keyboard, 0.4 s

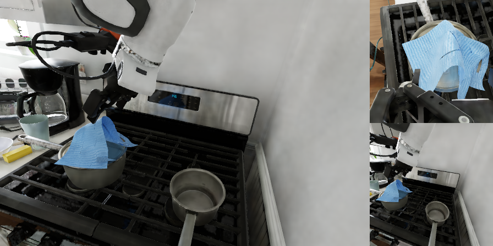R -186 204 434, -51 82 27, 41 -5 91, 88. Camera 486, 5 43 90, 99 -11 0

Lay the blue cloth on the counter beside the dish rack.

> d4 f3 s2 e2 j1
